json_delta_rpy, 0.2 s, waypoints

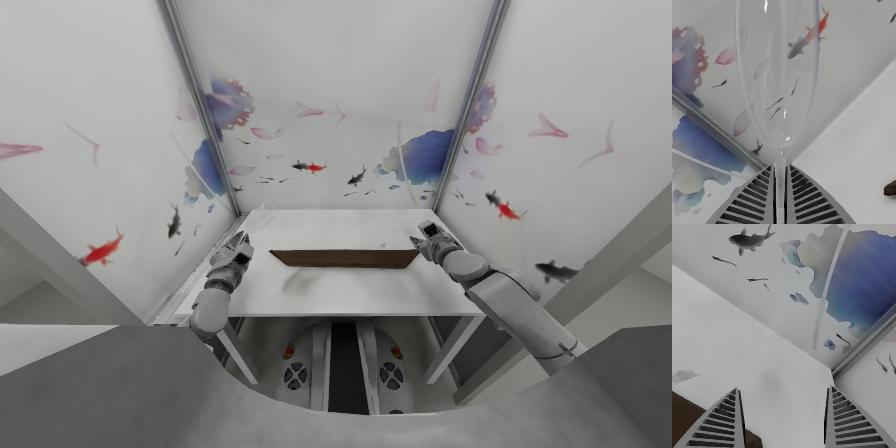R 343 -304 148, 93 -12 -34, 11 -81 57, 78. L 307 363 167, 99 16 -4, 8 -66 -74, 9. Base. Camera -237 23 577, 83 0 -55, 0 -100 -1

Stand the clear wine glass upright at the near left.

{"right": {"position": {"x": -6.0, "y": -8.0, "z": -12.0}, "rotation": {"roll": 14.4, "pitch": 1.9, "yaw": -7.7}, "grip": 0.67}, "left": {"position": {"x": -30.0, "y": 40.0, "z": -20.0}, "rotation": {"roll": -15.5, "pitch": -1.3, "yaw": 4.1}, "grip": 0.03}, "base": {"forward": -1.0, "left": 0.8, "turn_left": 0.0}}
